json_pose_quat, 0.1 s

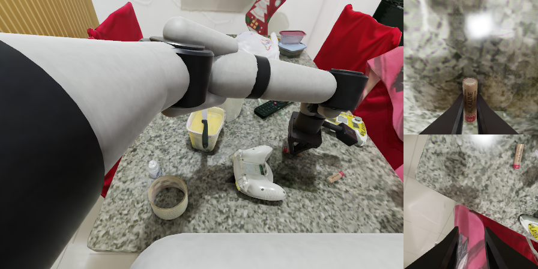R 272 -378 191, -1 1 -100, 89 45 0, 27. L 420 -199 16, 0 0 -100, -95 32 0, 13. Base. Camera 64 60 440, 70 0 -72, 0 -100 0
{"right": {"position": [0.272, -0.378, 0.191], "rotation": [0.005, -0.522, -0.853, -0.001], "gripper": 0.027}, "left": {"position": [0.420, -0.199, 0.016], "rotation": [0.000, -0.582, 0.813, -0.002], "gripper": 0.013}, "base": [0.000, 0.000, 0.000]}

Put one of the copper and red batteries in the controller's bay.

{"right": {"rotation": [0.005, -0.522, -0.853, 0.000], "gripper": 0.028}, "left": {"position": [0.419, -0.199, 0.017], "gripper": 0.006}}
